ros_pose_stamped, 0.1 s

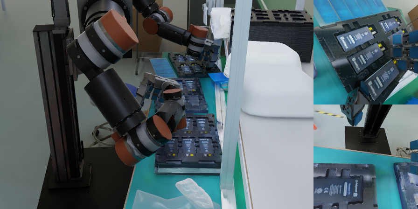R 204 -131 93, -37 -17 -91, -52 -78 35, 137, tips -101 -34 150, -160 -196 130, -132 -216 127, -102 -232 126. L 558 396 47, -19 5 -98, -13 99 8, 81, tips -102 50 143, -128 161 144, -89 159 142, -58 169 137. Base. Camera 116 -1582 872, 8 88 -47, 100 -9 0
right_pose: {position: {x: 0.2036, y: -0.1307, z: 0.0928}, orientation: {x: 0.930, y: -0.305, z: -0.153, w: 0.140}}
right_gripper: {position: 0.1370}
right_thumb: {thumb_x: -0.1010, thumb_y: -0.0338, thumb_z: 0.1495}
right_index: {index_x: -0.1602, index_y: -0.1956, index_z: 0.1304}
right_middle: {middle_x: -0.1324, middle_y: -0.2157, middle_z: 0.1271}
right_ring: {ring_x: -0.1018, ring_y: -0.2317, ring_z: 0.1262}
left_pose: {position: {x: 0.5579, y: 0.3961, z: 0.0475}, orientation: {x: 0.067, y: -0.993, z: -0.032, w: 0.092}}
left_gripper: {position: 0.0808}
left_thumb: {thumb_x: -0.1015, thumb_y: 0.0504, thumb_z: 0.1430}
left_index: {index_x: -0.1283, index_y: 0.1610, index_z: 0.1436}
left_middle: {middle_x: -0.0890, middle_y: 0.1591, middle_z: 0.1420}
left_ring: {ring_x: -0.0579, ring_y: 0.1686, ring_z: 0.1375}
base: {forward: 0.0000, left: 0.0000, turn_left: 0.000}

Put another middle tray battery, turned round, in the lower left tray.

right_pose: {position: {x: 0.2035, y: -0.1309, z: 0.0928}, orientation: {x: 0.930, y: -0.305, z: -0.153, w: 0.140}}
right_gripper: {position: 0.1391}
right_thumb: {thumb_x: -0.1009, thumb_y: -0.0340, thumb_z: 0.1495}
right_index: {index_x: -0.1597, index_y: -0.1951, index_z: 0.1308}
right_middle: {middle_x: -0.1321, middle_y: -0.2153, middle_z: 0.1274}
right_ring: {ring_x: -0.1017, ring_y: -0.2315, ring_z: 0.1264}
left_pose: {position: {x: 0.5570, y: 0.3955, z: 0.0438}, orientation: {x: 0.066, y: -0.993, z: -0.032, w: 0.093}}
left_gripper: {position: 0.0790}
left_thumb: {thumb_x: -0.1018, thumb_y: 0.0505, thumb_z: 0.1430}
left_index: {index_x: -0.1281, index_y: 0.1607, index_z: 0.1436}
left_middle: {middle_x: -0.0892, middle_y: 0.1595, middle_z: 0.1420}
left_ring: {ring_x: -0.0579, ring_y: 0.1685, ring_z: 0.1375}
base: {forward: 0.0000, left: 0.0000, turn_left: 0.001}
